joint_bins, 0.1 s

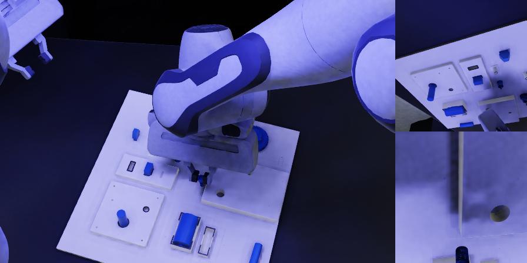R joints -2 26 35 -132 2 128 93, 336 31 78, -49 0 -87, -24 -96 13, 12. L joints 13 14 7 -116 -26 90 19, 454 323 241, -40 -59 -71, 83 -56 0, 28. Camera -126 13 958, 54 3 -84, 5 -100 0

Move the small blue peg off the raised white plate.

138 133 128 135 126 124 140 0 128 128 128 128 128 128 128 98
